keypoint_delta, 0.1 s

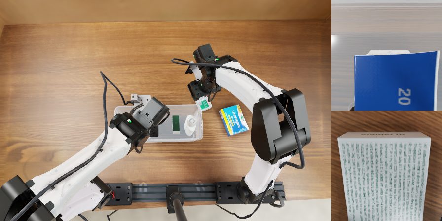R 142 745 314, -4 99 11, 92 0 38, 66. L -75 688 170, -3 93 35, 100 2 3, 37. Camera 788, 0 95 30, 100 0 0

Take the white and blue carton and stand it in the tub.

R501511498505501500497501497 L501509501496499500505500501
